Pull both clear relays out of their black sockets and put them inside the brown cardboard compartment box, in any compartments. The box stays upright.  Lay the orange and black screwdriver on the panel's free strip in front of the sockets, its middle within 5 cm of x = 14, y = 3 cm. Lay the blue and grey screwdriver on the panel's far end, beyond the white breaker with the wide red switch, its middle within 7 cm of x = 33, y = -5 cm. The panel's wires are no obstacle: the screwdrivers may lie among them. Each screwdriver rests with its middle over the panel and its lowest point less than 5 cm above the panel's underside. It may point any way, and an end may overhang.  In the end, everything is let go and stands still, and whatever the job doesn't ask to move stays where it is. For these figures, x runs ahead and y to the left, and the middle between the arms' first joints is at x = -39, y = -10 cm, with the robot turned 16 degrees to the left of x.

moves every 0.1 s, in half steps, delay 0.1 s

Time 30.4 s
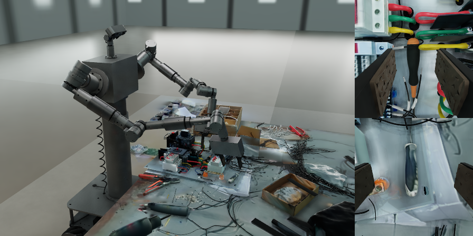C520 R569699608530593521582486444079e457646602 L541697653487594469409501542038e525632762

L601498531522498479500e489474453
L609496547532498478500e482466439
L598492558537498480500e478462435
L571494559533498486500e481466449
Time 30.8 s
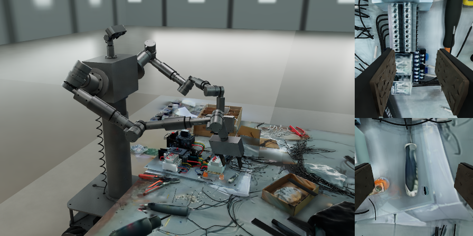C520 R569699608530593521582486444079e457646602 L562697662501599488409506541038e523628754

L535492538523500492500e486480469
L512496515509500497500e493492488
hold
hold
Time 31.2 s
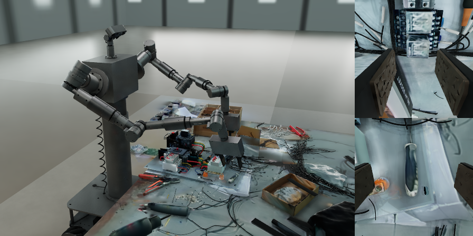C520 R569699608530593521582486444079e457646602 L569696669507600501409506541038e520623747

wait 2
L497510499
L497520497500502500500
L497524497500502500505
L497524499500500500505
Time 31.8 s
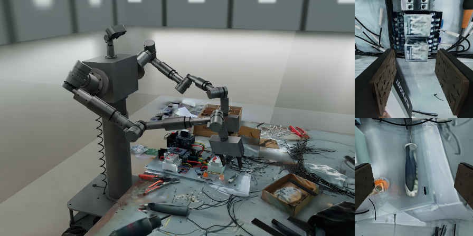C520 R569699608530593521582486444079e457646602 L568698668507600501409506542039e520624747

L498524501
L500524500
L500522500
L500518500
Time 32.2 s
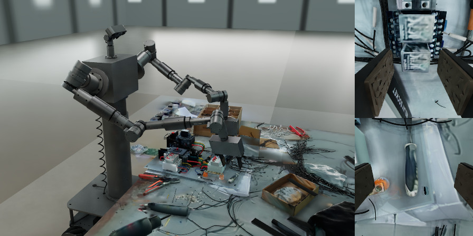C520 R569699608530593521582486444079e457646602 L568703668507600501409506542042e519625746

L500512500
L500508500
L500504500500500500494
L500502500500500500494
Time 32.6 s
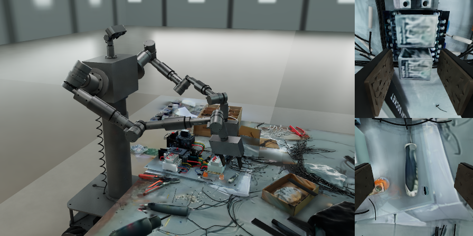C520 R569699608530593521582486444079e457646602 L568705668507600501409506542042e518625746

L500500500500500500488
L500500500500502500488
L500500500500502500488
L500500500500500500488
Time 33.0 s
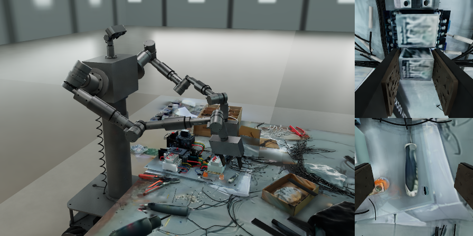C520 R569699608530593521582486444079e457646602 L568706668507600501409506542027e518625746

L500500500500500500488
L500500500500500500494
L500500500500500500494
L500490500500500500494
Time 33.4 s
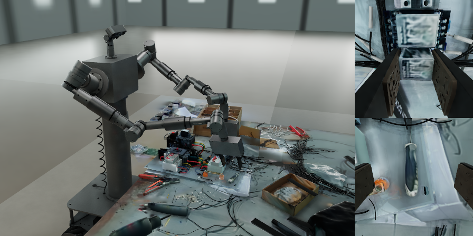C520 R569699608530593521582486444079e457646602 L568706668507600501409506542027e518625746

L500480500500500500504
L500476500
L500474500
L500474500
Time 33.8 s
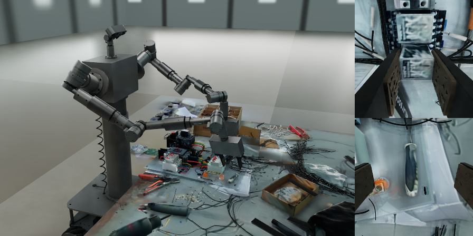C520 R569699608530593521582486444079e457646602 L568703668507600501410506543026e519625746

L500474500
L502474499
L502476499
L500486500
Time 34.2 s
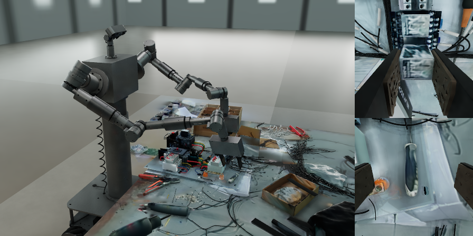C520 R569699608530593521582486444079e457646602 L568697668507600501410505543026e520624747

L500496500
hold
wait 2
L500498504500502500500e502506506
L500498523500506504500e506522521
